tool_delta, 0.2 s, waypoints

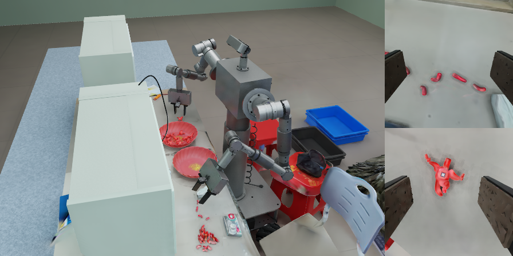R -83 1201 1942, 0 100 -1, -95 0 31, 58. L 30 1131 1109, -54 82 -19, -35 -1 94, 78. Camera 1255, 0 56 83, 100 0 0

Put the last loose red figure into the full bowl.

R499501506500500506492 L500500500
